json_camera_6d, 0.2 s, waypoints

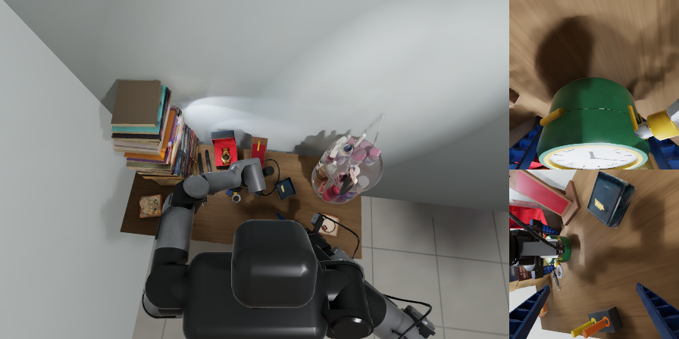R 124 212 1114, -47 -39 79, 56 55 62, 100. L -97 53 1253, -31 13 94, -50 82 -28, 100. Camera 1239, 1 -32 -95
{"right": {"position": [0.124, 0.212, 1.114], "rotation": [0.680, -0.732, 0.042, 0.560, 0.555, 0.616], "gripper": 0.100}, "left": {"position": [-0.097, 0.053, 1.253], "rotation": [0.810, 0.554, 0.190, -0.496, 0.821, -0.281], "gripper": 0.100}}

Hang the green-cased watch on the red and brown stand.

{"right": {"position": [0.124, 0.212, 1.114], "rotation": [0.679, -0.733, 0.043, 0.561, 0.555, 0.614], "gripper": 0.101}, "left": {"position": [-0.097, 0.054, 1.254], "rotation": [0.810, 0.555, 0.187, -0.497, 0.820, -0.282], "gripper": 0.099}}
